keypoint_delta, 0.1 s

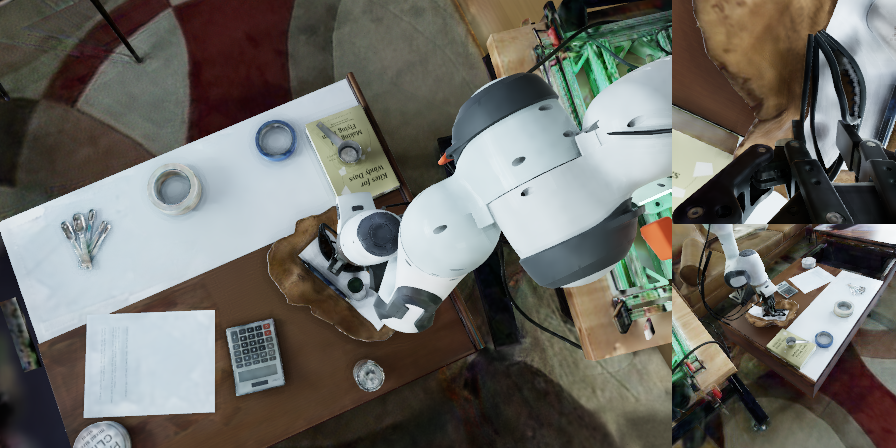R 18 1192 192, -14 98 10, -58 -1 -81, 30. Camera 1271, 0 98 20, 100 0 0

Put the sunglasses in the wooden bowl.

R492517496515502518482498472
